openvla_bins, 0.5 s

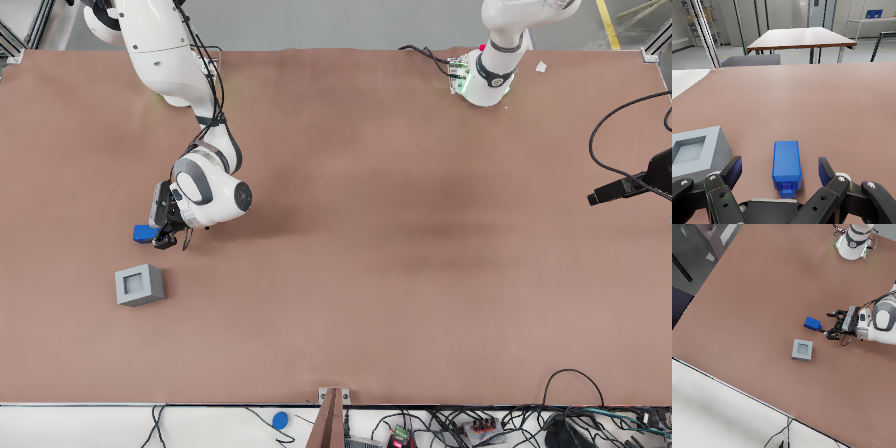R -511 4 998, -85 18 49, 0 -94 34, 87. Camera 1046, -1 -33 -94

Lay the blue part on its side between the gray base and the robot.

128 128 128 128 128 128 255
